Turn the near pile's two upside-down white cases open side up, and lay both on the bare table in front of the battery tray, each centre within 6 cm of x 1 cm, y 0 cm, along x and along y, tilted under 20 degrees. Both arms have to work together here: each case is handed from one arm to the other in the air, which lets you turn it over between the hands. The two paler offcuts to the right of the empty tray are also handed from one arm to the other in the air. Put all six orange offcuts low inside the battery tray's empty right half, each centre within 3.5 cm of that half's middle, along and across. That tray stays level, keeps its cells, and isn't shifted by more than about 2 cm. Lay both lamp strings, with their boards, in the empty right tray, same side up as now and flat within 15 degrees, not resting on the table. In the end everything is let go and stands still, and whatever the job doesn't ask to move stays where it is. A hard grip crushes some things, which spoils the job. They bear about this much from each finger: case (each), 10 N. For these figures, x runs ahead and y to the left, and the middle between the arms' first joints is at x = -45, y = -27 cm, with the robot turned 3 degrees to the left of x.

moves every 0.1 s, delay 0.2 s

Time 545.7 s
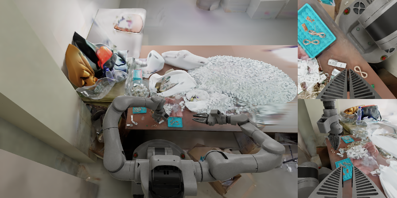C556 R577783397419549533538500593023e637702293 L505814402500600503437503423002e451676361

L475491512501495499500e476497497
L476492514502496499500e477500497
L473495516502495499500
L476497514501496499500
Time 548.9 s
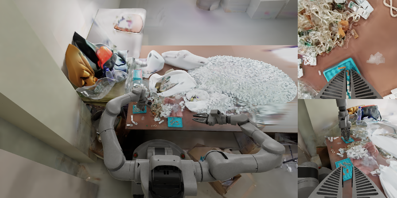C556 R577783397419549533538500593024e637702293 L473821436501599512458511410009e441688362

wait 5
L500488500
L500476500
L494469495501497500500
L487467489502495499500
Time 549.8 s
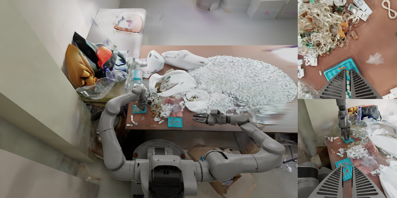C556 R577783397419549533538500593024e637702293 L473818435502599511457511410009e438685361

L478468482502493498521
L472469478502492498521
L471469476502491497532
L472468476502491497523e453483469
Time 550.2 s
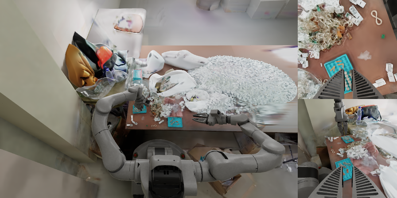C556 R577783397419549533538500593024e637702293 L466805427504599513466514407033e424674353

L471469476502491497512e455487467
L470471475502491497500
L480481486502494499500
L492491497
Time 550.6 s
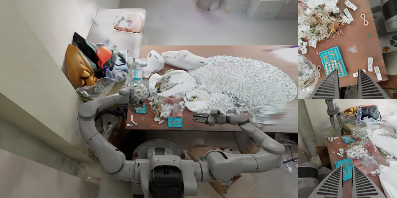C556 R577783397419549533538500593024e637702293 L457795417507599515477517404050e411669345

L497499500
L497500500
L497500500
hold
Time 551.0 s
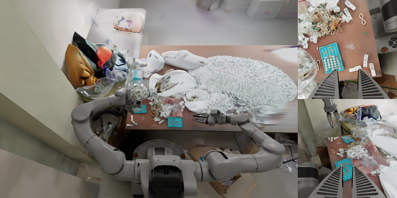C556 R577783397419549533538500593024e637702293 L455792416507598517479518404050e407668341

hold
hold
hold
hold
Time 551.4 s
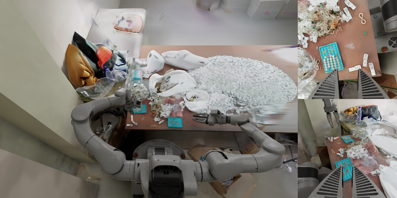C556 R577783397419549533538500593024e637702293 L455792416506598517479518404050e407667341

hold
hold
hold
hold
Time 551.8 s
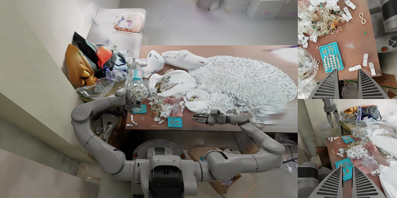C556 R577783397419549533538500593024e637702293 L455792416506598517479518404050e407667341

hold
hold
hold
hold
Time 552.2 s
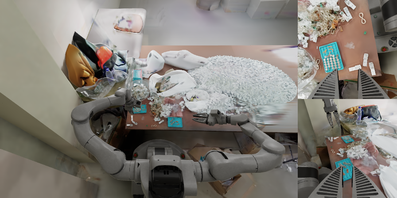C556 R577783397419549533538500593024e637702293 L455792416506598517479518404050e407667341

hold
hold
hold
hold
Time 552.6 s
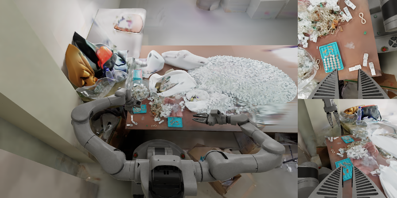C556 R577783397419549533538500593024e637702293 L455792416506598517479518404050e407667341

done
